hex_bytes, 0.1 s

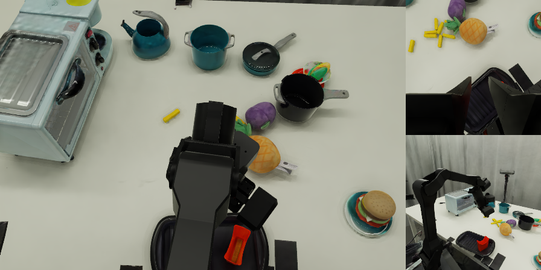R 44 574 220, 24 92 32, 78 2 -63, 26. Camera 769, 0 87 49, 100 0 0

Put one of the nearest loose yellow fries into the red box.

8167E98168068017F9B28
